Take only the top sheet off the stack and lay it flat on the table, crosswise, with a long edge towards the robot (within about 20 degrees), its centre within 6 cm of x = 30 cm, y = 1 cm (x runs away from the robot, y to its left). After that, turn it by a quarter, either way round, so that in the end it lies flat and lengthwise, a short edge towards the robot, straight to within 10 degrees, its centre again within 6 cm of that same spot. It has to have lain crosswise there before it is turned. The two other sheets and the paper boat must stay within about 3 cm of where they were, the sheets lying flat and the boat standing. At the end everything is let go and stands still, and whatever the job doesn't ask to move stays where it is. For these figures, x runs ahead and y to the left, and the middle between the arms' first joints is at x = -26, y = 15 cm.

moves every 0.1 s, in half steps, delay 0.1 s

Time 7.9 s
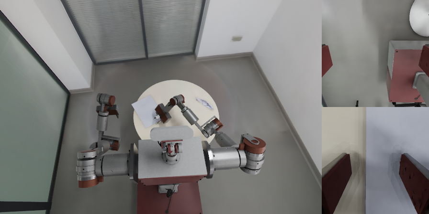C560 R486839411456589492450483585046e577782360 L395812406500600501600500506084e392789344

R502504498
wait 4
R500502500
R500504500
hold
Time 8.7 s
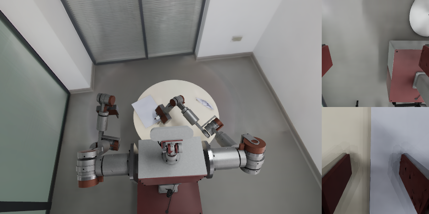C560 R487840410456589492450483585046e579782360 L395812406500600501600500506084e392789344

R500504500
R500504500
R500504500
R500504500
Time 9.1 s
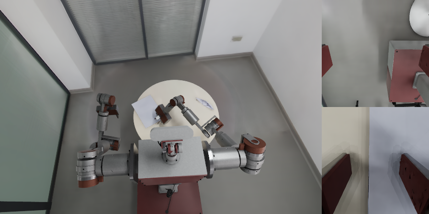C560 R487840411456589492450482585046e579782360 L395812406500600501600500506084e392789344

R500504500e512498507
R500504500e512498509
R500504500
R500504500
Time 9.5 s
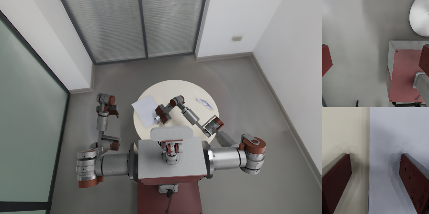C560 R486841410455589492450482585046e580782361 L395812406500600501600500506084e392789344

hold
R500504500
R500504500
R500504498
